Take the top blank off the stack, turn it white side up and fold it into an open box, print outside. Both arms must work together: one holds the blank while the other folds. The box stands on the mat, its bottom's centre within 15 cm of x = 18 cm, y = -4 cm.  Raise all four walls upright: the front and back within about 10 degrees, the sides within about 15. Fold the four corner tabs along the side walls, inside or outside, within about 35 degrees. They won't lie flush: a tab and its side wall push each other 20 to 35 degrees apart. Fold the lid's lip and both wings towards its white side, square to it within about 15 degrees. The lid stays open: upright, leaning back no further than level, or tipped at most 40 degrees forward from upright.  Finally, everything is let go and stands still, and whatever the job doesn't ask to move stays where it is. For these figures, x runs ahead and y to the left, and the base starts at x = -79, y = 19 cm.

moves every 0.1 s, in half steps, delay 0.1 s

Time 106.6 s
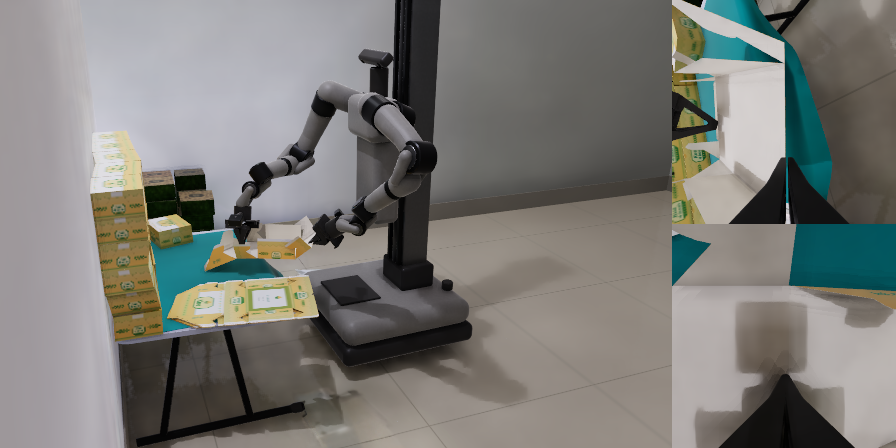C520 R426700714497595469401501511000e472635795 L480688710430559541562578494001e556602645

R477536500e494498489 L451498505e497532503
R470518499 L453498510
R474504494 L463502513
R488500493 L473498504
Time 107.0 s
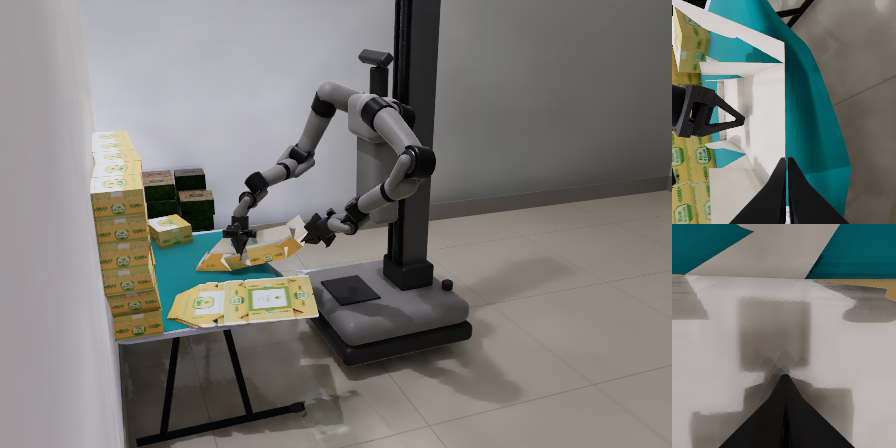C520 R422704714498595470401501511000e472636794 L473687712430558542562579494001e555605646

R489504496 L476500501
R486504497 L476502501
R485504499 L473500503
R491500496 L478498500
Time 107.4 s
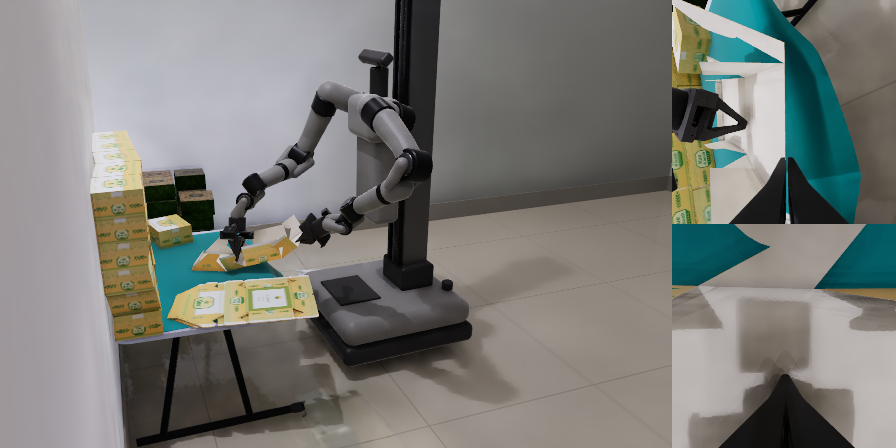C520 R420706715497595470401500511000e472636793 L469687713430558542562578494001e553607646

R498502495 L487498499
R502504494 L492498499
R503508497 L492498499
R503510497 L492498499
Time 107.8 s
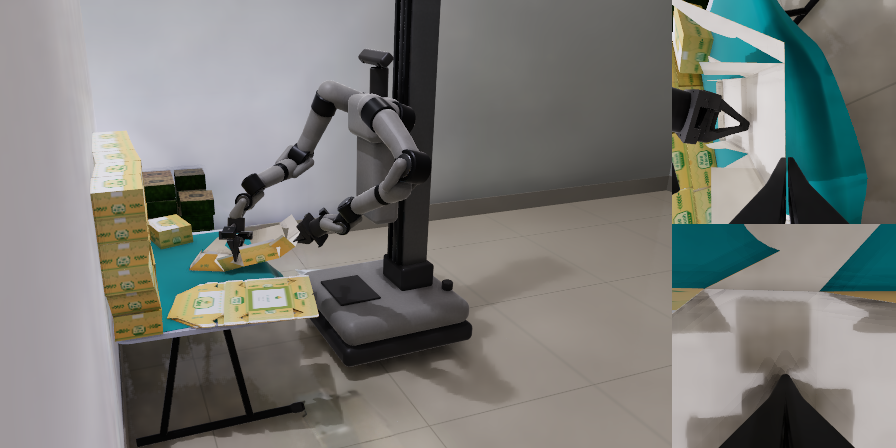C520 R420706714497595469401500511000e472636792 L468687713430558542562578494001e553608646

R507514498 L492498499
R509516499 L493498497
R509512499 L494498498e510512502
R505508498 Le510510502
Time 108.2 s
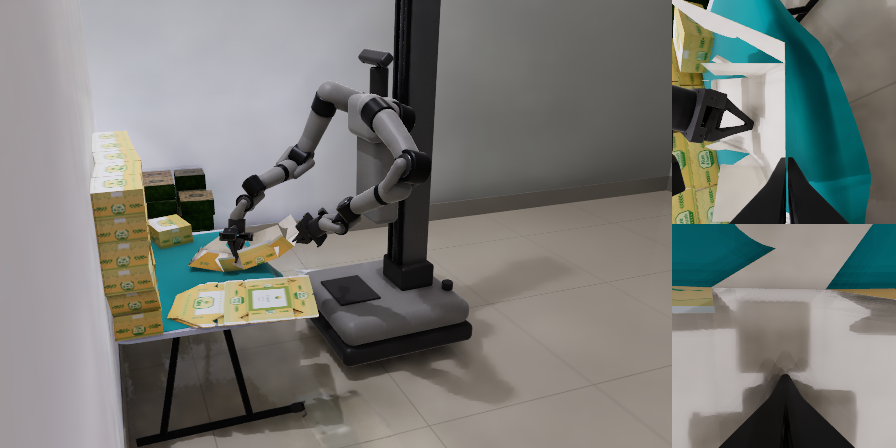C520 R421707714497595469401500511000e472636792 L466687712429557541561579494001e553608646

R503504499 L505504504
R503504499 L508506501
R503504499 L503504499
R503504499
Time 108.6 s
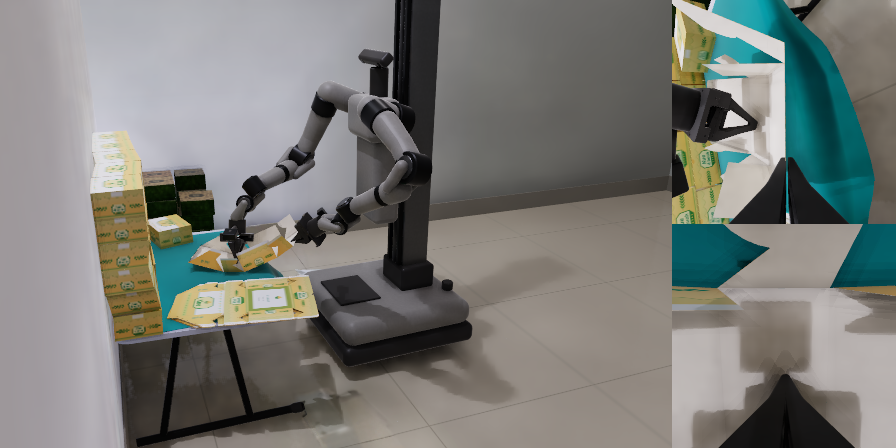C520 R421707714497595469401500511000e473636792 L467687712430558542561579494001e553609646

hold
hold
hold
hold
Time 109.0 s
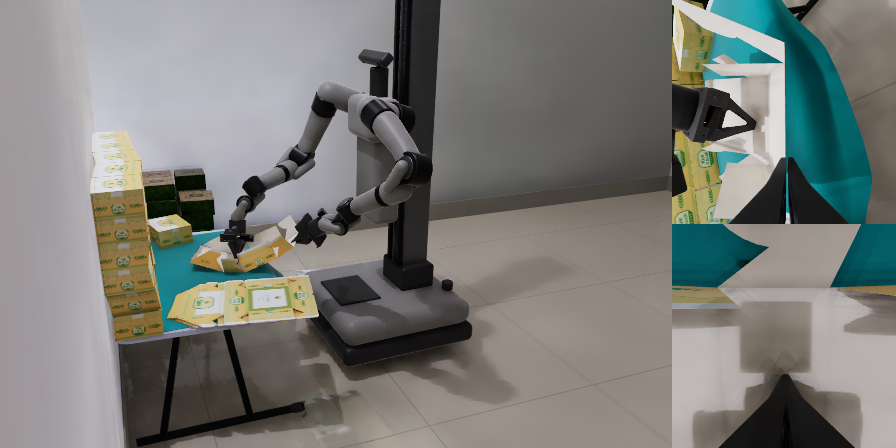C520 R421707714497595468401500510000e472636792 L467687712430558541562579494001e554609646

R503478493
R504452484
R519442473
R527444468
R536462467
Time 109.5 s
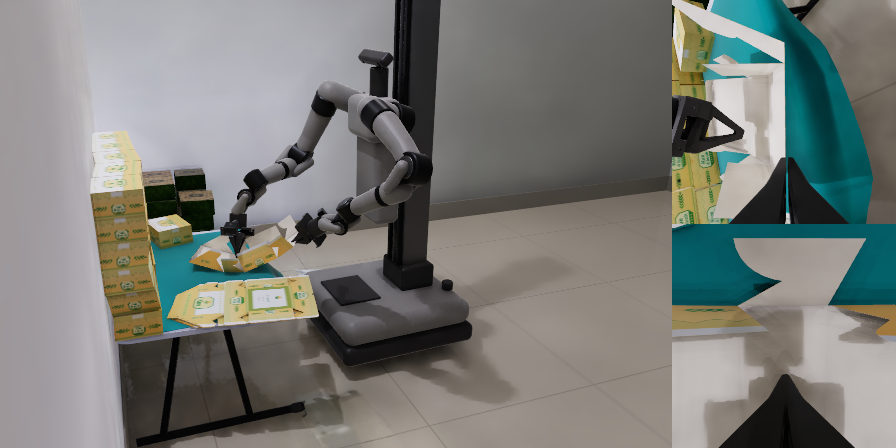C520 R424698710496595468401500510000e472635791 L467687712430558542561579494001e554609646

R531470469
R517480468
R501486470
R495492474
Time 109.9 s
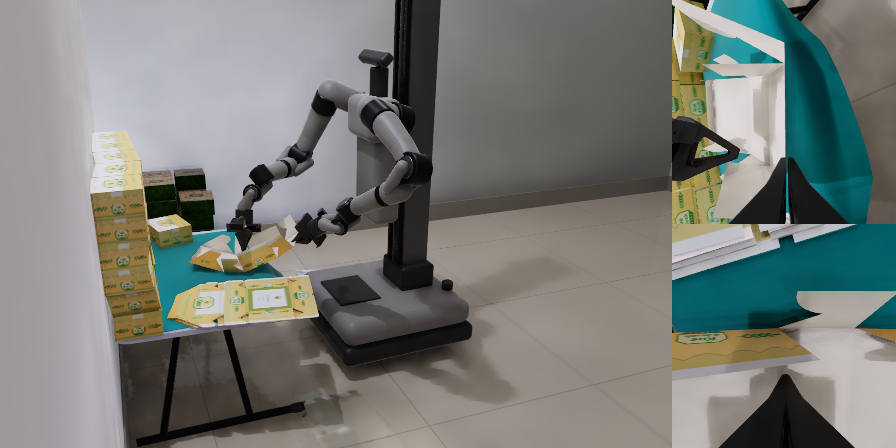C520 R428695704498595467400501510000e471635789 L467687712430558542561579494001e554609646

R495500479
R497498486
R497496492
R491496518
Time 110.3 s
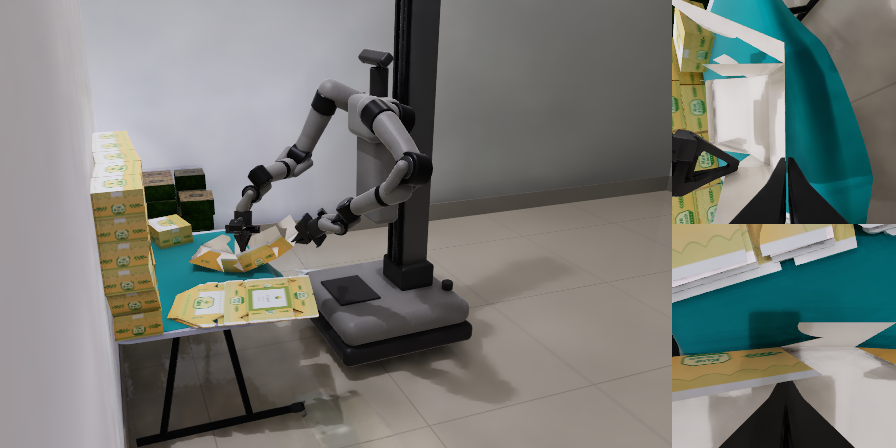C520 R428695701498595468401502510000e471634787 L467687712430558542561579494001e554609646

R486498537
R458498542
R435498530
R424494520
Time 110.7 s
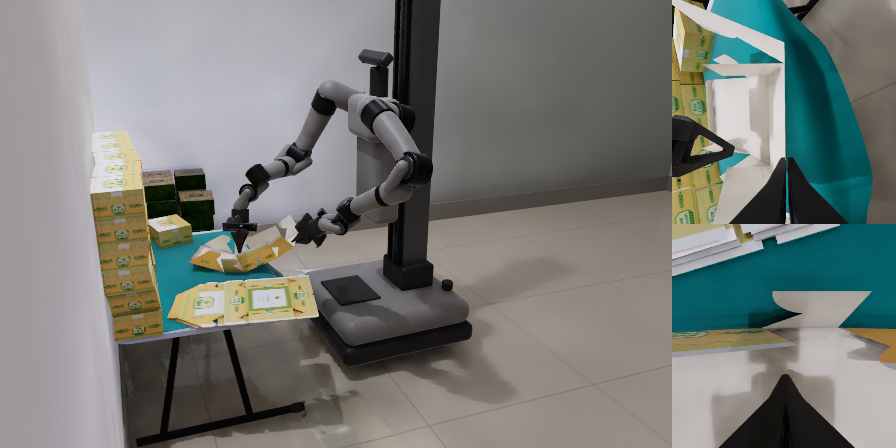C520 R419696708497595469401501510000e469632788 L467687712430558541561579494001e554609646

R422490513
R452492503
R463490490
R459492484
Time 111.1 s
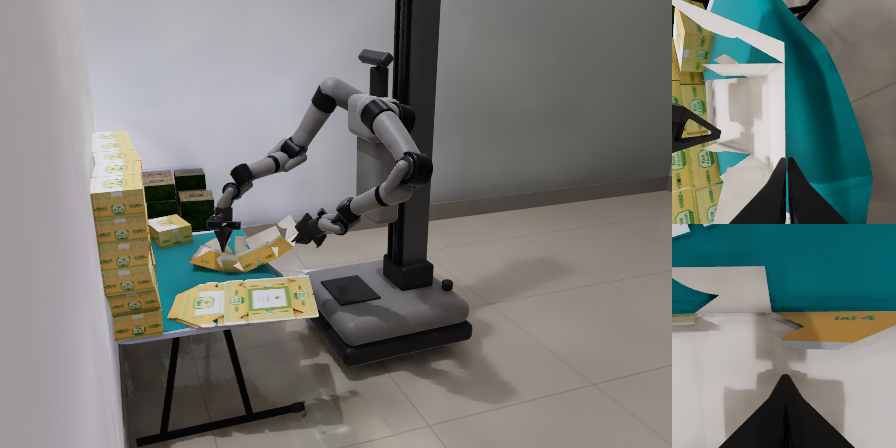C520 R409696709498595469401501510000e466628785 L467687712430558542561579494001e554609646

R464492482
R478488474
R492492465
R494494466
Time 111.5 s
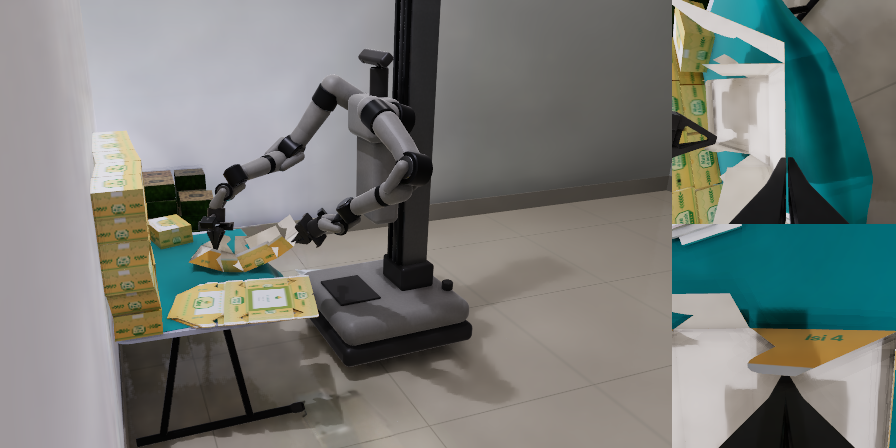C520 R405695705498595469401501511000e464626781 L467687712430558542561579494001e554609646

R495494481
R496492488
R488492521
R479492548
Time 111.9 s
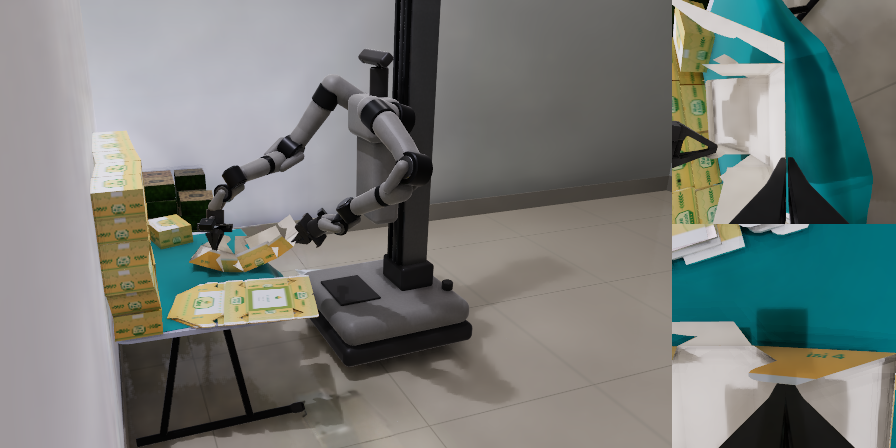C520 R404694705498595468400501510000e464625780 L467687712430558541561579494001e554609646

R460492560501500503540
R449494555502500501540
R441492537502500501532
R429488528501500503511
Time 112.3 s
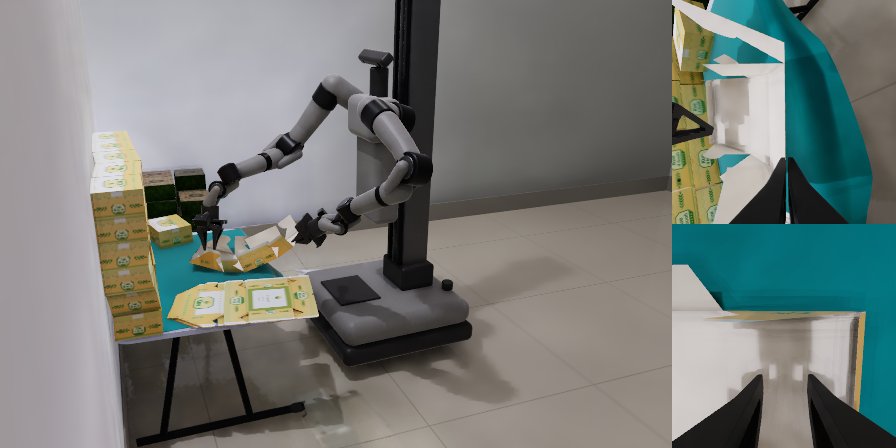C520 R397694715498595469400501510038e462623782 L467687712430558541561579494001e554609646

R433494517
R445500504
R469516497
R488528493
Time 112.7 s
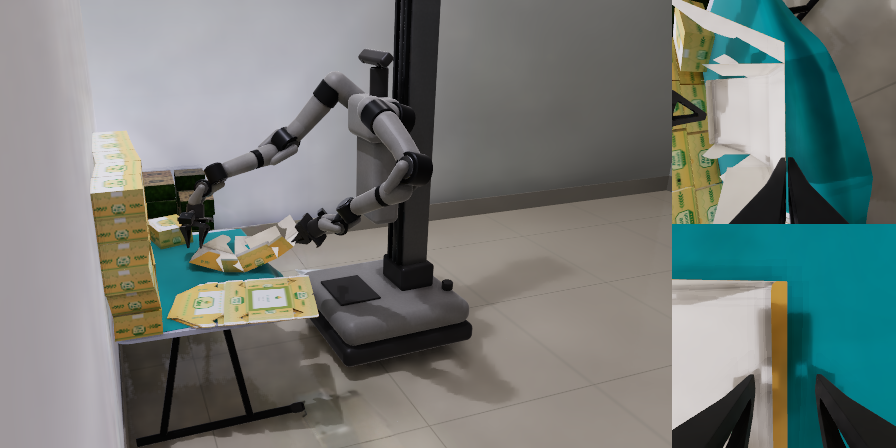C520 R384697719497595469401500510039e460618775 L467687712430558541561579494001e554609646

R499520487
R499518491
R494518493
R498512495
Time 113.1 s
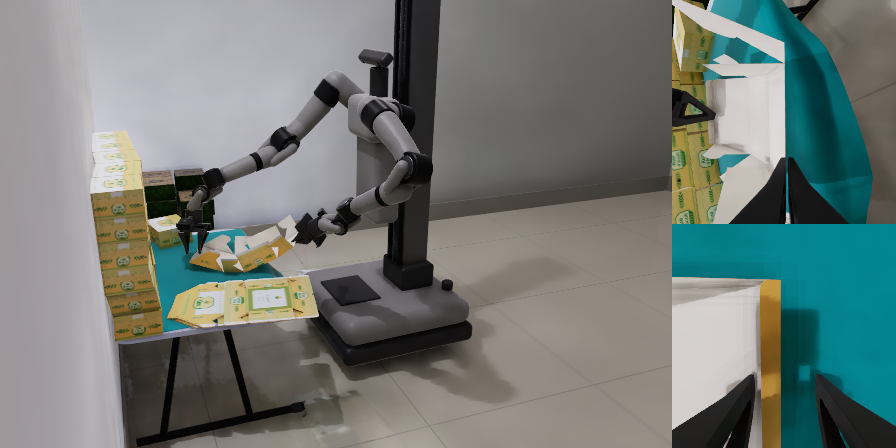C520 R385702719497595469401501510039e460617769 L467687712430558541561579494001e554609646

R499510491
R495508492e503496471
R498514495
R499512491
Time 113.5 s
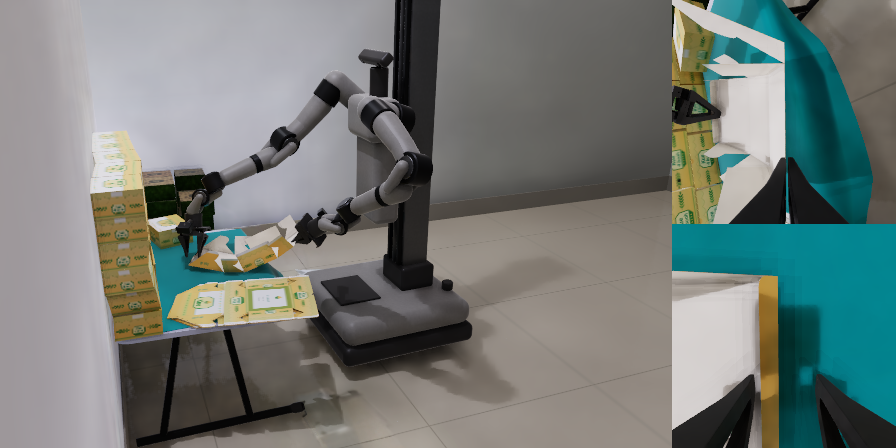C520 R383704719496595469401499510039e461617766 L467687712430558541561579494001e554609646

R502514490
R506518490
R504512489
R501502485
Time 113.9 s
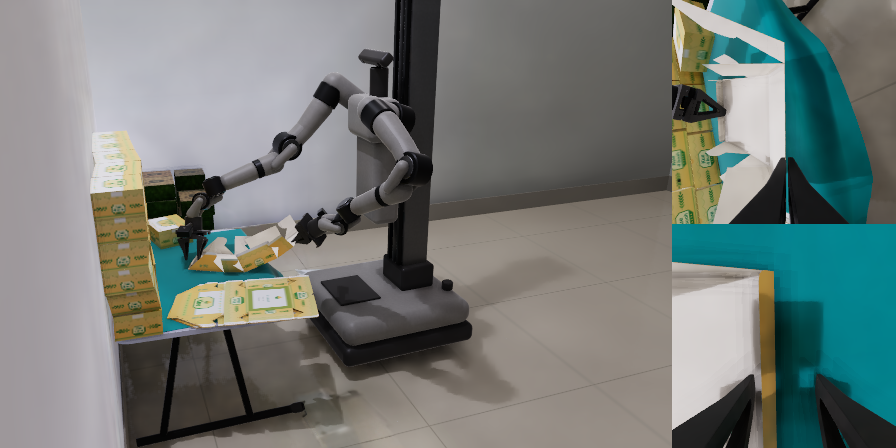C520 R384707719496595470401499511039e463620762 L467687712430558541561579494001e554609646

R499496487
R497494490
R498494493e493500506
R498494493e493500508
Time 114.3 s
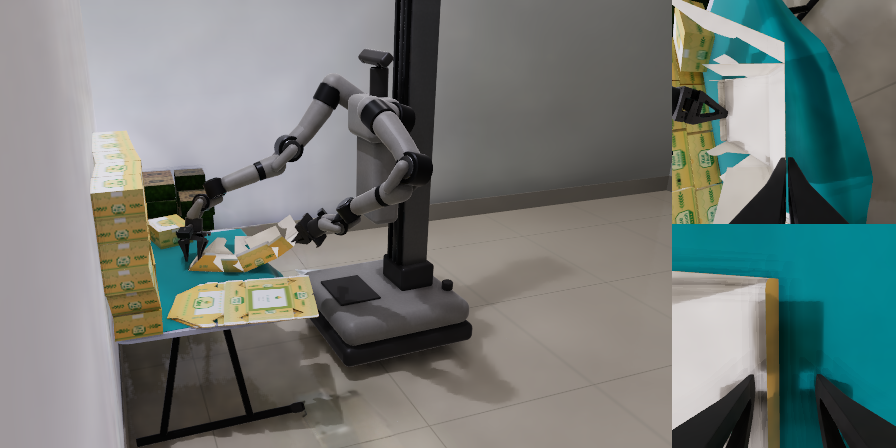C520 R384707719496595470401499510039e463621760 L467687712430558541561579494001e554609646

R498494495e492500510
Re494502510
Re494502510
Re494502510
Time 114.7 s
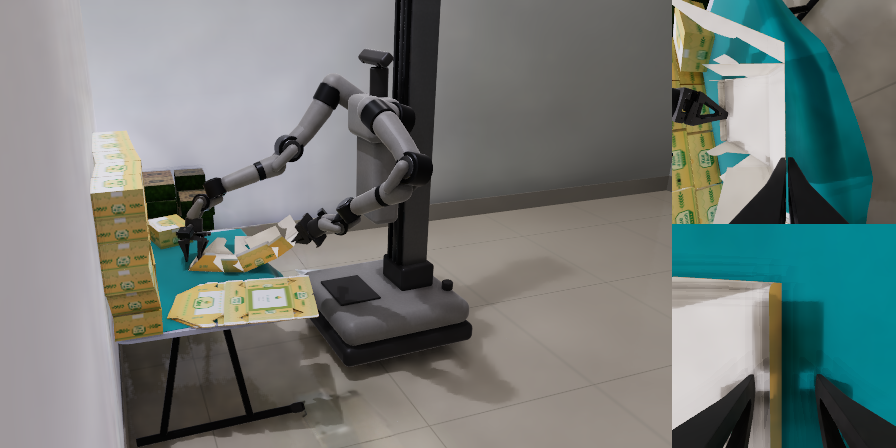C520 R384707718496595469400499510039e464621760 L467687712430558541561579494001e554609646

Re494502510
Re494502510
Re494502510
Re494502510
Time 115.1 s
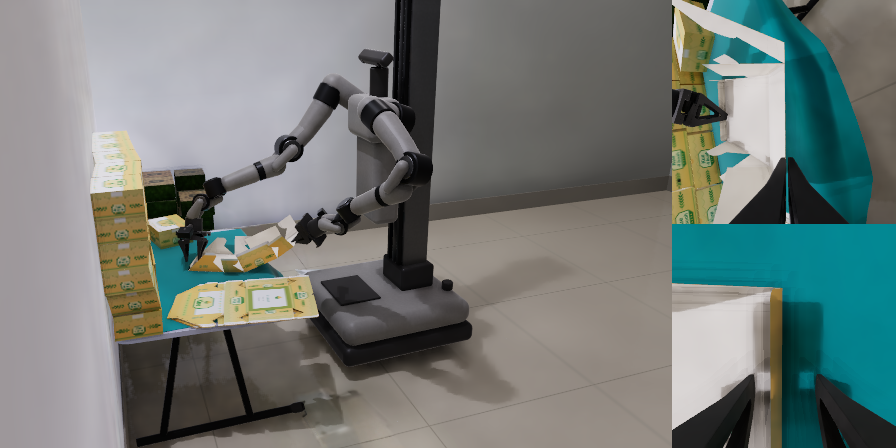C520 R384707717497595469400500509039e464621760 L467687712430558541561579494001e554609646

Re494502510
Re494502510
Re494502510
R499502504500500500461
R499502504501502498461
R499502502500500500475
R500502500500500500495
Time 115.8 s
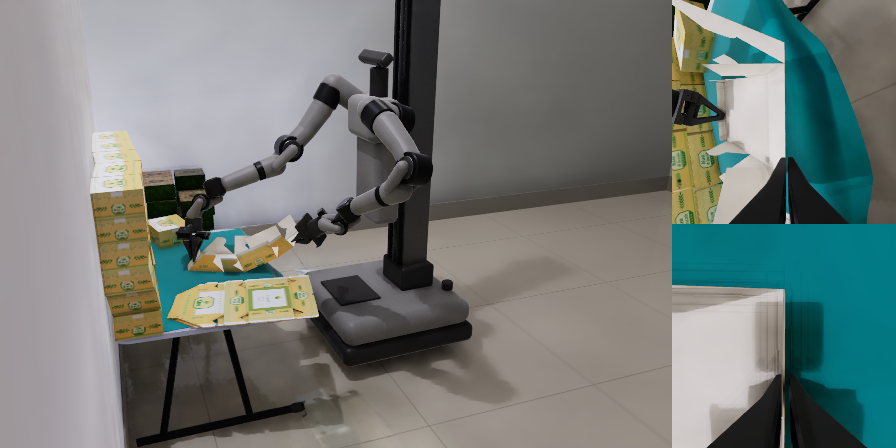C520 R384706717497595469400500509002e463621760 L467687712430558542561579494001e554609646

Re505502493
R501504503e506502490
R499504502e506502490
R499504502e506502490
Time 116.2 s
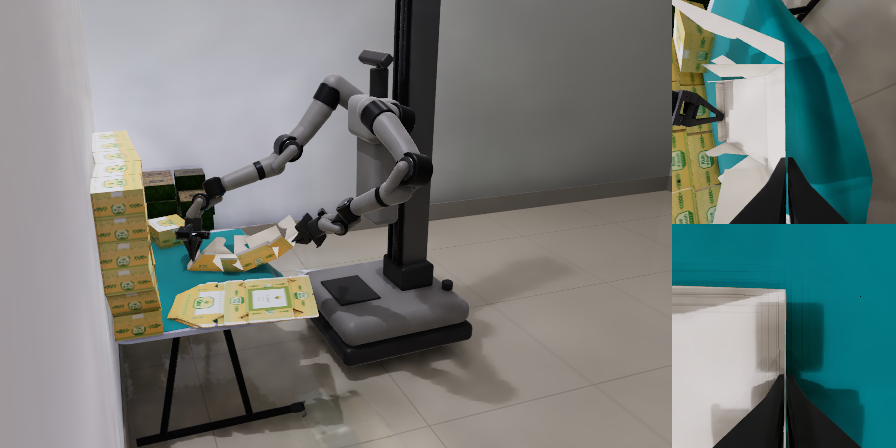C520 R384706717497595469400500509002e463621761 L467687713430558542561579494001e554610646

Re506502490
Re506502490 L501504496
Re506502490 L501504498
L501502498
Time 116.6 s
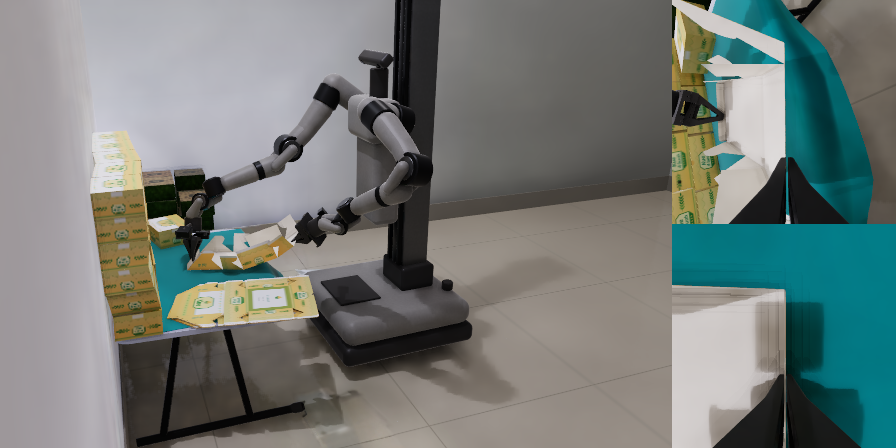C520 R384706718497595469401500510002e463621761 L467687713430558542561579494001e554609646

hold
L492490499
L484480502
L473468503
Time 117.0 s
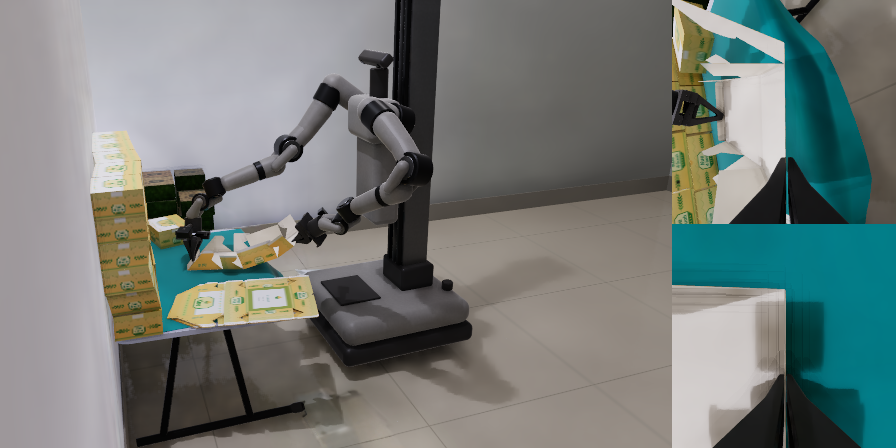C520 R384706718497595469401500510002e463621761 L466686713431559542562578494001e553609646

L464462503
L458458503
L454458504
L450460502
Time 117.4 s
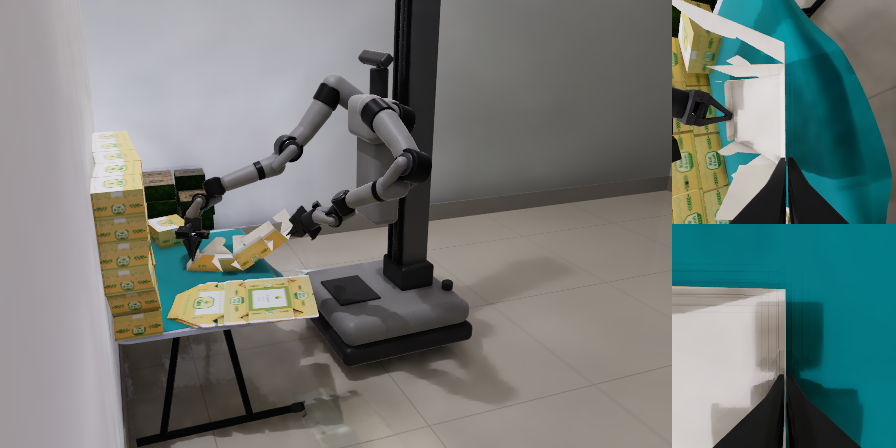C520 R383706718496595469401500510002e463621761 L461680713431559542563577494001e552607645

L445462502
L445468504
L443472508e464502505
L463482507e471498504
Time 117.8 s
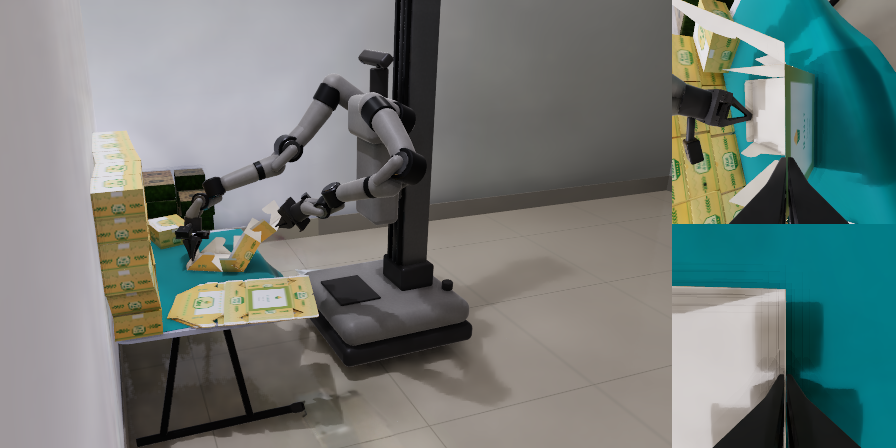C520 R383706718496595469401500510002e463621761 L451673714430558542562578494001e547607646

L464486505
L466492506
L468494505
L473496504
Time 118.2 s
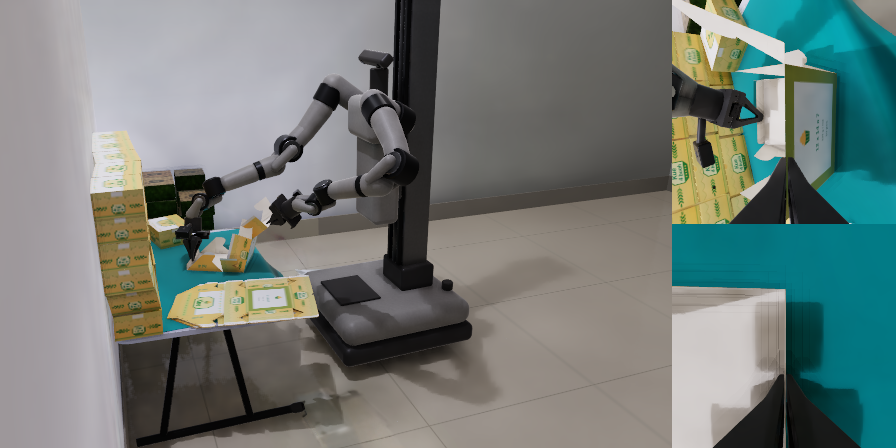C520 R383706718496595469401500510001e463621761 L446672715430558542562578494001e544608646

L476496506
L477498504
L484500502
L484500502
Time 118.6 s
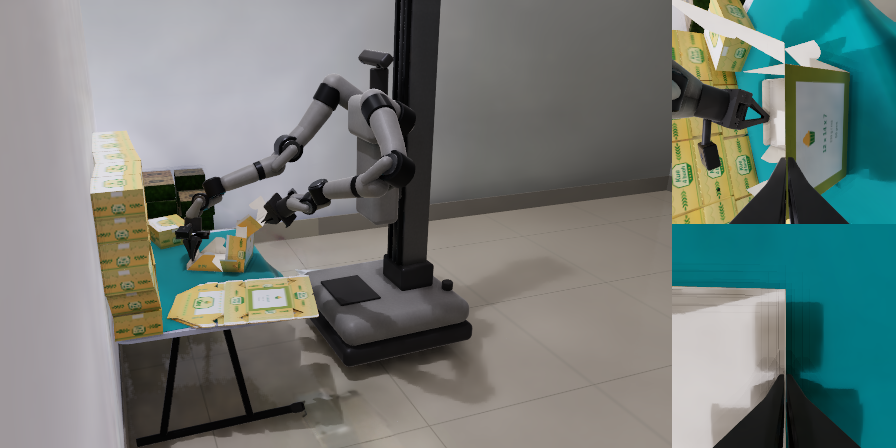C520 R383706718496595469401500510001e463621761 L442671715430558542561579494001e541610647

L482500502
L481502504
L484502502
L490502503
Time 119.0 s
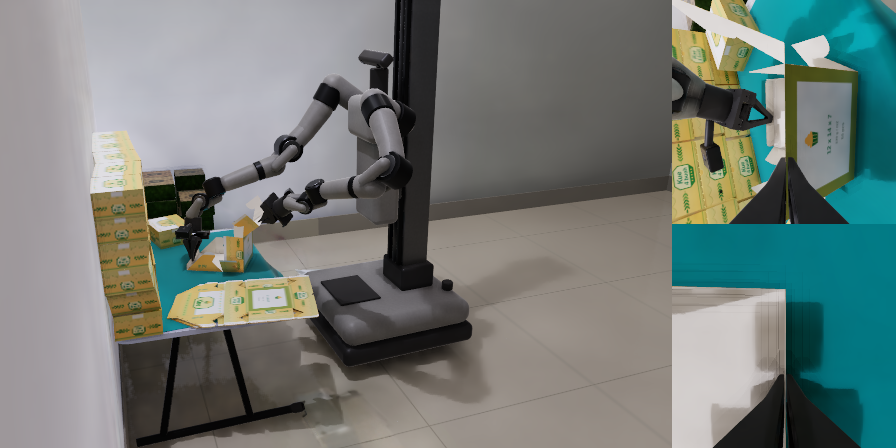C520 R383706718496595469401500510001e463621761 L440671715430558542561579494001e540611647

L496502500
L497502501
L496502500
L496502500
L497502501
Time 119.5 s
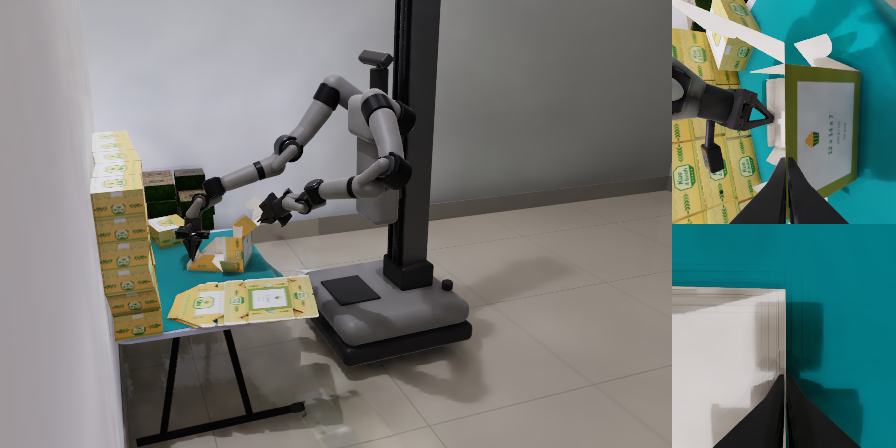C520 R383706718496595469401500510001e463621761 L439671715430558542561579494001e540611647

hold
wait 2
R499502502500500500514
R500502500500500500513
R500502500500500500511
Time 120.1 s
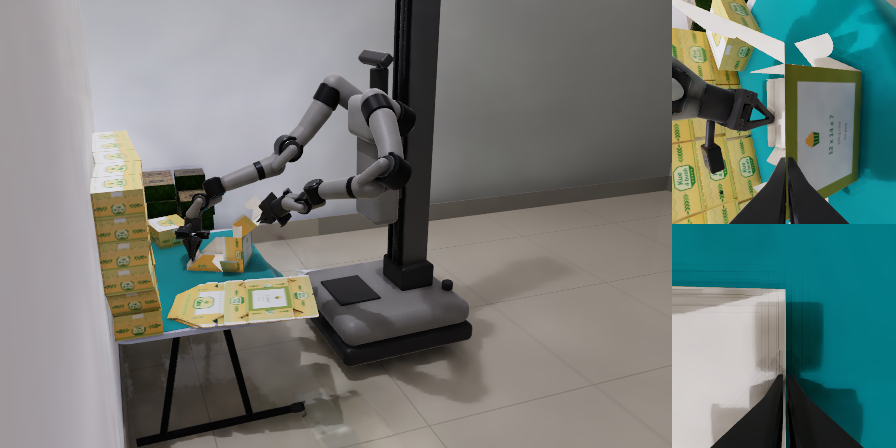C520 R384706718497595469401500510013e463621761 L439671715430558542561579494001e539611648

hold
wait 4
R487474499499500504500
R501472509500500500500
R504448519e484510603
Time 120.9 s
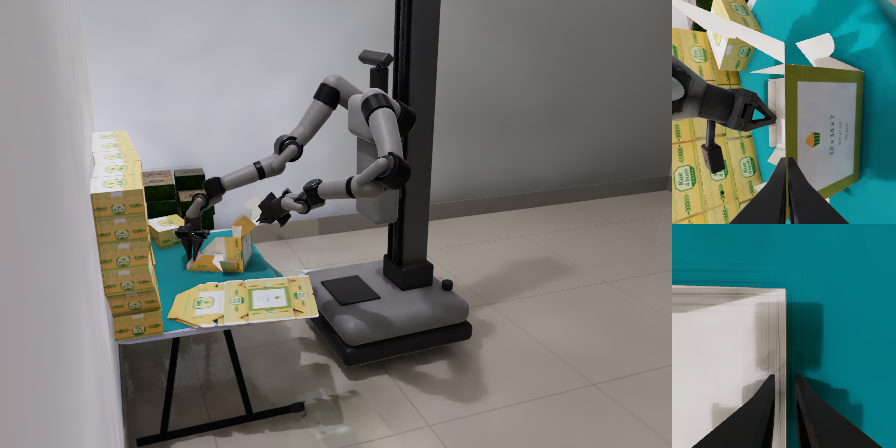C520 R384705718497595469400500510013e463621765 L438671715429557542561579494001e539611648

R503432536494500500487e488534648 L503500497e506506496
R509434559489502500487e493544667
R512458584493504497500e501530640 L501504498
R506472588493506497500e509524609
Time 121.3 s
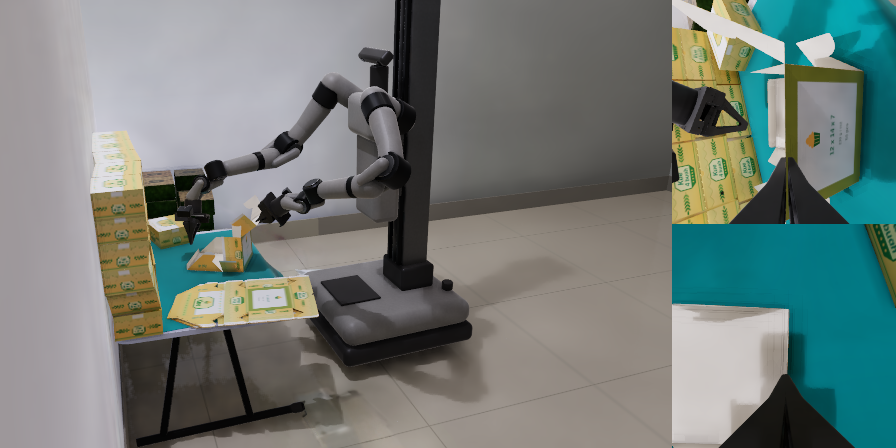C520 R384689724496592460400499509000e463624785 L439671715430558542561579494001e539611648

R508458563486502499500e512520595
R505446553482500502500
R513454561482502502500 L514504497501500498499
R525466568480502501500 L529506498500500496499
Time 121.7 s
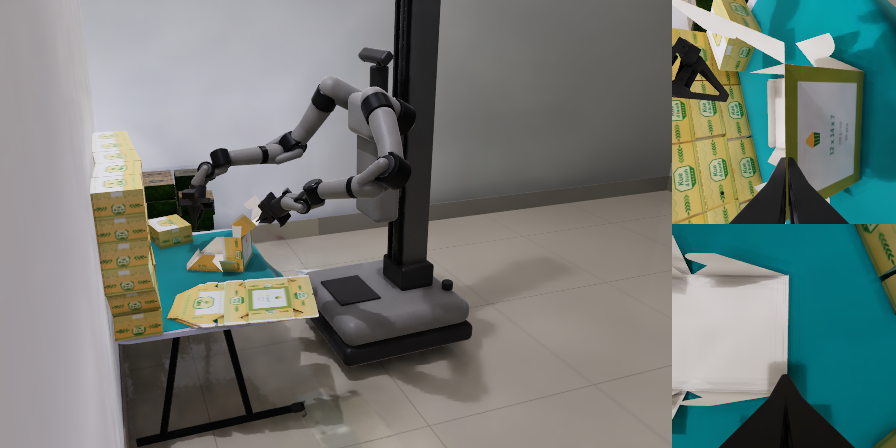C520 R385678732494586449400498509000e467627800 L439671715430558542562579494001e540610648

R539484566481502499500 L536506495498500493499
R548500564481502499500 L538510496499500487499
R556506556480500501500e561536580 L536510495498500482499
R563514554480500501500e568536574 L538514496498500478499
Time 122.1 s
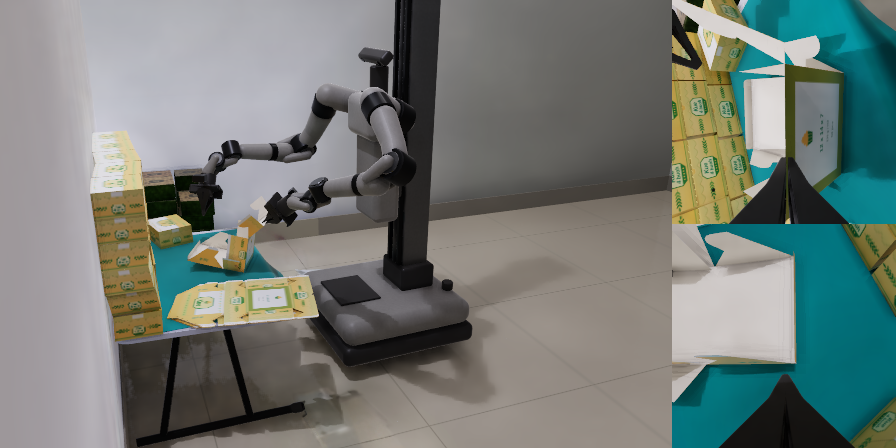C520 R393674743493576436400499510000e478632815 L446671715434562541566575494001e543607646

R562516556480500501500 L537516497497500475499
R560514555480500501500 L537520497497500473499
R561516552478500500500 L537520499499500474499
R564524535478500500500e576538532 L537528497498500471499e491480496
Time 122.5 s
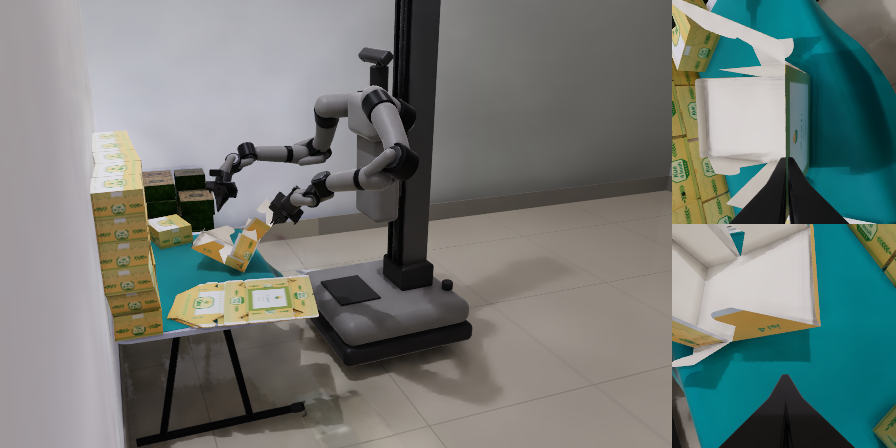C520 R405675756491564424401498511000e494639825 L453674714446574541579561493001e544603645

R560532521479500498500e567538520 L535530499496500471499e486482499
R554530510482498497500e556534511 L521524495496500477499
R529518507487500499500e534526507 L501504498497500490499
R523512496489500500500e525522503
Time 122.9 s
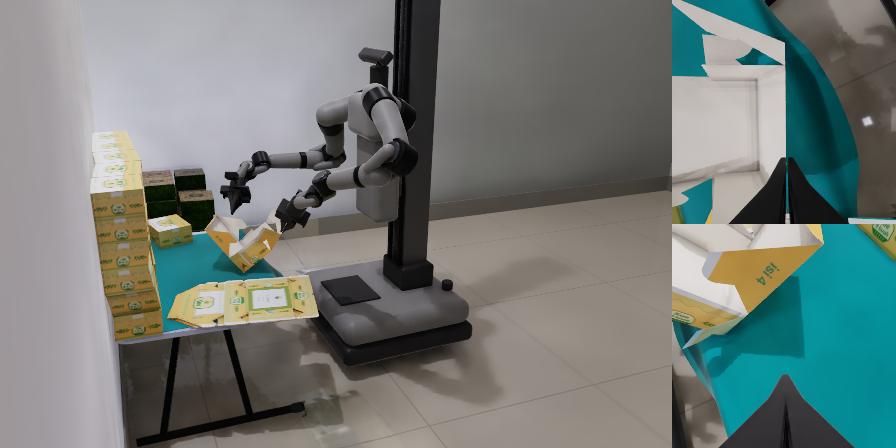C520 R413680759492556418401501511000e504643827 L459680713458582539587549492001e543601645

R520512493490500503500 L496502500
R520518497491500501500 L496498505e489490500
R516516498491500501500 L497496503e489486500
R510510497491502501500 L493494502
